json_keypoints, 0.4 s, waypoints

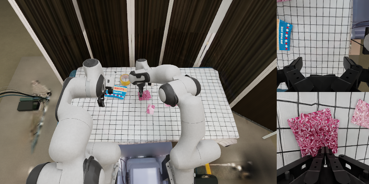R 545 8 25, -32 -1 -95, -95 -4 32, 1. L 328 249 318, -1 -2 -100, -100 -2 1, 85. Camera -184 48 1202, 54 -1 -84, 0 -100 2
{"right": {"points": [582.5, 9.5, 139.0, 554.8, 8.8, 21.8, 534.6, 7.9, 28.5]}, "left": {"points": [329.3, 251.0, 438.0, 275.2, 247.7, 318.8, 380.1, 249.9, 317.3]}}

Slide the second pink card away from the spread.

{"right": {"points": [545.7, 39.6, 135.9, 517.9, 39.1, 18.8, 498.8, 38.3, 25.0]}}
